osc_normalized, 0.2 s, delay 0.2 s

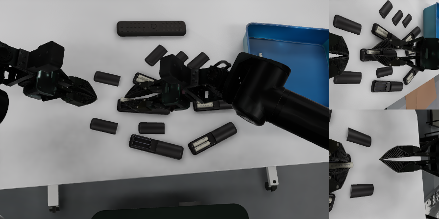R 468 170 33, 10 76 -64, 99 -13 -1, 10. L 466 262 53, -6 -73 -68, -100 8 0, 0. Camera 161 220 872, 31 -16 -94, -6 -99 14

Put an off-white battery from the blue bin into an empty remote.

[-0.003, -0.034, -0.008, 0.000, 0.000, 0.000, 1.00, 0.000, 0.000, 0.000, 0.000, 0.000, 0.000, 1.00]
